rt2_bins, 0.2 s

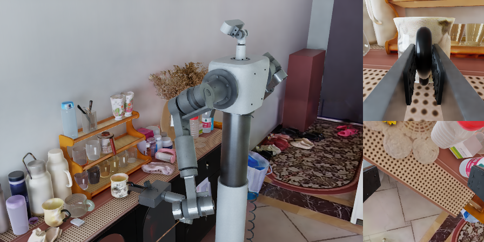R 401 -425 215, 26 2 -96, 62 -77 15, 94. L 347 395 62, 99 17 -1, 17 -99 -1, 13. Camera -710 1446 944, 55 -76 -34, -81 -59 0

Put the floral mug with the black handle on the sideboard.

0 128 128 128 128 128 128 0 129 128 131 128 127 127 149
